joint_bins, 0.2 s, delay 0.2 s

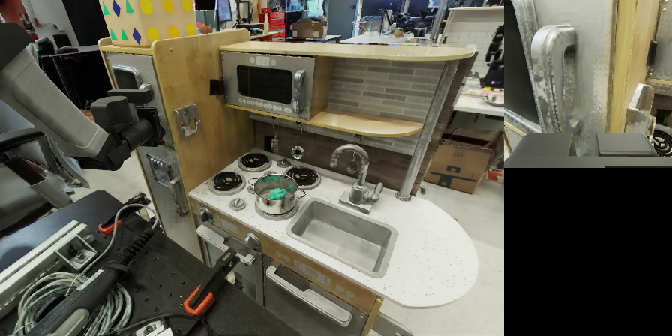R joints 29 135 70 60 -3 1, 524 299 290, 85 53 -8, 53 -85 -2, 0. Camera 194 -328 580, 63 55 -54, 64 -77 -4

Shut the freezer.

128 128 127 129 129 129 0
